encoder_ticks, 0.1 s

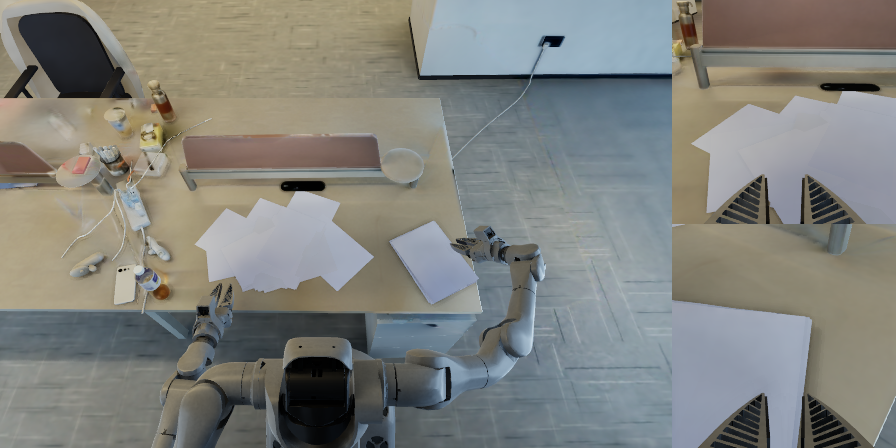R joints -26 -62 -18 -54 24 -14 63, 597 -496 64, 56 42 -71, 61 -79 0, 26. L joints 124 16 -38 -163 -45 30 8, 353 344 191, 88 2 -47, 2 -100 0, 26. Camera -143 -42 1385, 53 1 -85, 1 -100 -1
1753,1343,1847,1428,2320,1885,2770,26,3462,2232,1611,193,1539,2391,2134,26

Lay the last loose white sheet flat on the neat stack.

1537,1246,2009,1211,2461,1746,2649,37,3462,2232,1611,193,1539,2391,2134,27
